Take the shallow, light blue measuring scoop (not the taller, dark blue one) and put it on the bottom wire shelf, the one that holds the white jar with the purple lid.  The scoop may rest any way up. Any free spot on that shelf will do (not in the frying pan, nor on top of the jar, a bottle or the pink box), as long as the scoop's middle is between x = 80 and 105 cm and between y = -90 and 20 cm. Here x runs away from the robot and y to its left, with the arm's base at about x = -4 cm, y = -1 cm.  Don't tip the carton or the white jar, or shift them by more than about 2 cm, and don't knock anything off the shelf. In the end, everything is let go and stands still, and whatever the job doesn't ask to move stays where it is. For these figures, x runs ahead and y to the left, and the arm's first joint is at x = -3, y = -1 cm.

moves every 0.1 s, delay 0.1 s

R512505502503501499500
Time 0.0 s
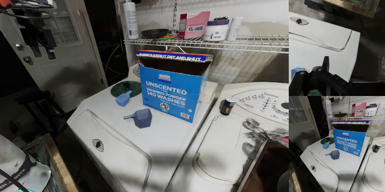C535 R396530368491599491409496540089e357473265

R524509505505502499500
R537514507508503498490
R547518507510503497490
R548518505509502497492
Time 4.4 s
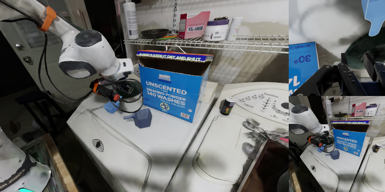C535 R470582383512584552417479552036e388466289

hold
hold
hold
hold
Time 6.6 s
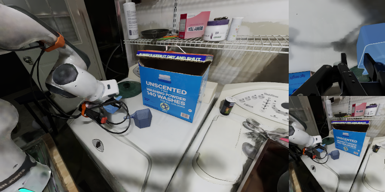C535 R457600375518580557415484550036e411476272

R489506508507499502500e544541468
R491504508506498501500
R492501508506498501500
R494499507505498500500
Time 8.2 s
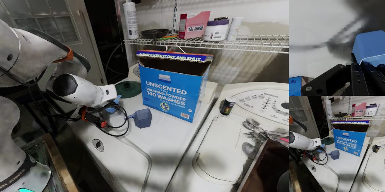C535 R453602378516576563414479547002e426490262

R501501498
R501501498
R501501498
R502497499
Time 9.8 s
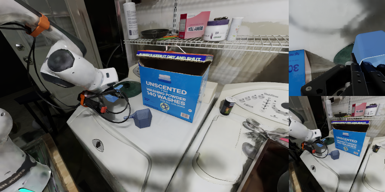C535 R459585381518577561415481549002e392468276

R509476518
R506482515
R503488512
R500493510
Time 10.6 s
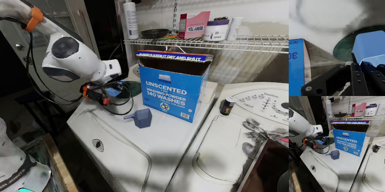C535 R461579385517577561415480548002e387467279

R500499503
hold
hold
hold
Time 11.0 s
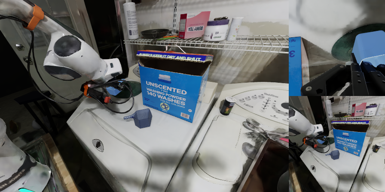C535 R461579386516577561415480548002e387466280

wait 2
R501493501
R503486503500502500499
R505475506500504500499
R506466508501505500499
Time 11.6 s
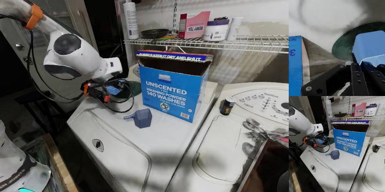C535 R462577386517578561416480550002e384466281

R507457510501506500499
R508450510501506500499
R510440511501508500499
R511434512501509500499
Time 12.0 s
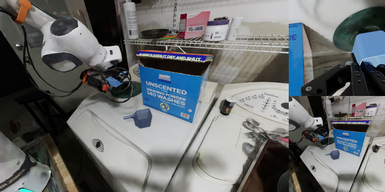C535 R465564390521578559419480555002e377466281

R514429514501510500499
R517426515501510500499
R523426516501510500499
R529426518501510500499
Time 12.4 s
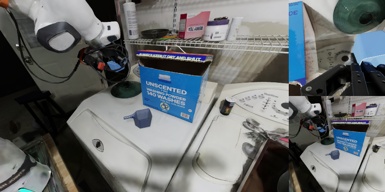C535 R471544395527577557425480563002e370466283

R536429520500510500499
R542433522500510500499
R551440525499510500499
R558446528499509500499
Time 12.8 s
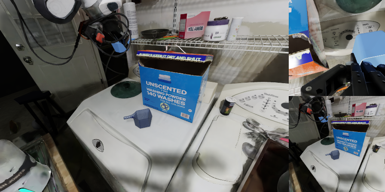C535 R481522398534576555432479570002e370465287

R558458527499507501499
R556467526499506501499
R552474525499504501499
R538482520
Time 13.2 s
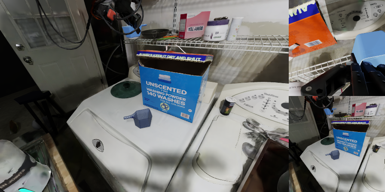C535 R496511403537577552437479575002e378465295

R538483519499502500499
R540483517500502500499
R544482517500503500499
R548483518
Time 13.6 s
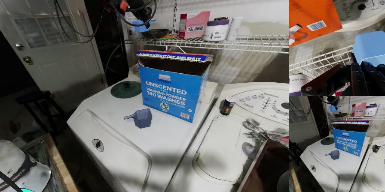C535 R507507407538577551440479577002e387466302

R551486519
R548488519499501499499
R544491519
R538492518
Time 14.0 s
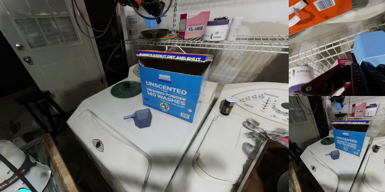C535 R520505409539577550442479579002e396468309

R532493516
R527493514500499499499
R519493512
R515493512
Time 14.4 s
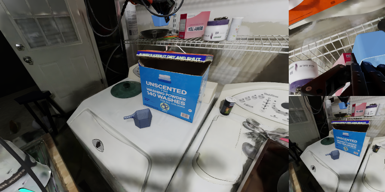C535 R528504411540577549443480580002e403471313

R511494512
R510494511
R510495511
R510495510
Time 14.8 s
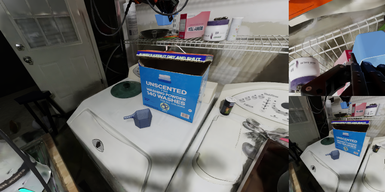C535 R532504411541577548443480580002e406473316

R510495511
R507495510
R504495510
R501496510
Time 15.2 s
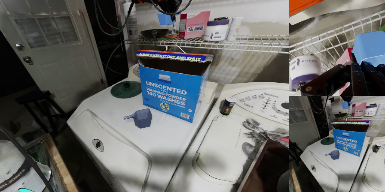C535 R534504412541578548444480580002e408474317

R499496509
R499496509
R498496509
R498496508
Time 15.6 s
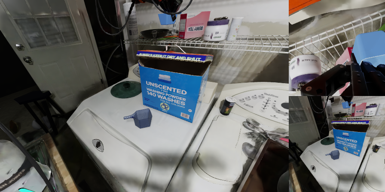C535 R535503412541577549443480580002e409475317

R498498506
R499499504
hold
hold
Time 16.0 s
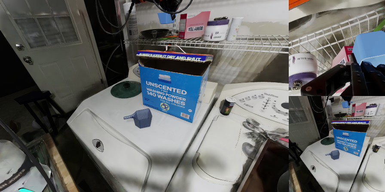C535 R534502414540577550441479578002e409475318

hold
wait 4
R509505500500504500499
R518511501500506500499
R531518502500510500499
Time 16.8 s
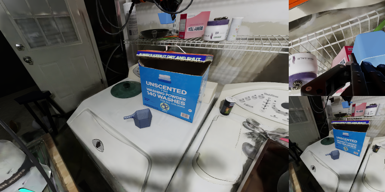C535 R535503414540577549442480579002e410476319

R541522504500513500499
R540519505500512499499
R543519507500513498499
R546519508500513497499
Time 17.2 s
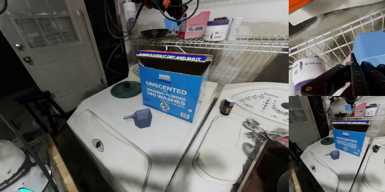C535 R544510414542578546449479583002e416480323

R543516507500513497499
R543517508500511497499
R540517509501510497499
R536515508501509497499
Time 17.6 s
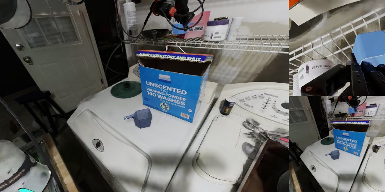C535 R554517415545579542456479587002e422487328

R532513507501508497499
R528510505501507497499
R524507504501506497499
R522505502501505498499
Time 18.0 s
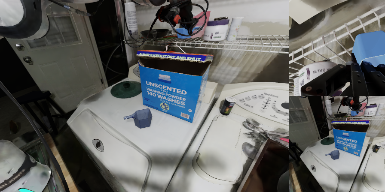C535 R559522418547578540458479589002e427493331

R518503501501505498499
R517503500501504498499
R515504499501504499499
R515504498501504499499
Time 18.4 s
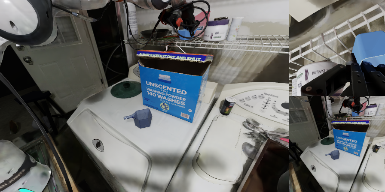C535 R562523419549578540459480589002e430497333

R515505498501504500499
R513503497501504500499
R510502497501504500499
R508500496501504500499
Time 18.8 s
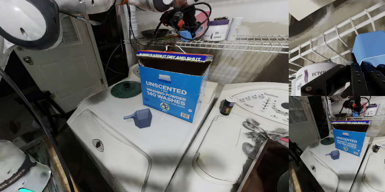C535 R564525420549577540459480589002e431500334

R506499496501504500499
R506499495501504501499
R506500495501504501499
R506500495500503500499
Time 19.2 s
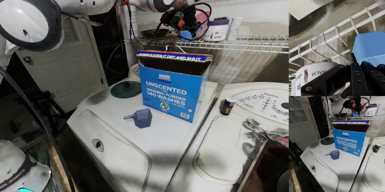C535 R565524420549577540460479589002e432500334

R504501496
R502501498
hold
hold
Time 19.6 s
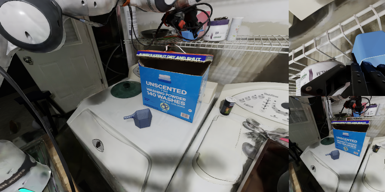C535 R566525418550577538462480590002e432501334

hold
hold
hold
hold
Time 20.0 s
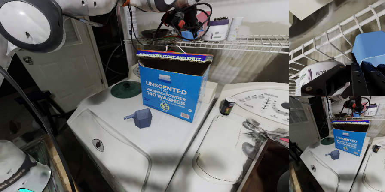C535 R566525419550577538462480590002e432501334

hold
R500499500500500500525
R500499500500500500525
R500499500500500500522
R500500500500500500512
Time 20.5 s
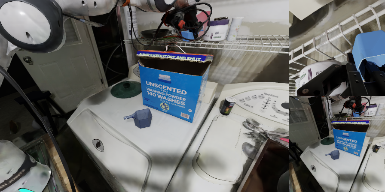C535 R566524419550577539462480590023e432501334

hold
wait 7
R495491496
R490482492
R482467485
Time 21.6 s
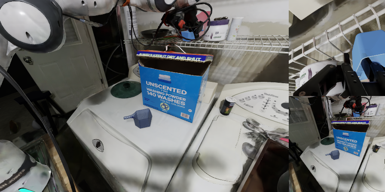C535 R566524419551577539462480590026e432500333

R474455479
R466450473
R461450470
R461456470498500503540
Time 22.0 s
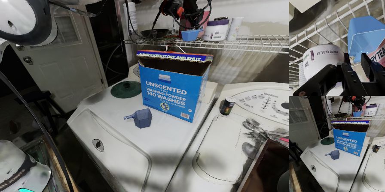C535 R562509415552575540461479590026e428494330

R463464472498500503540
R472481478498500503540
R480495485498500503540
R486505490498500503540
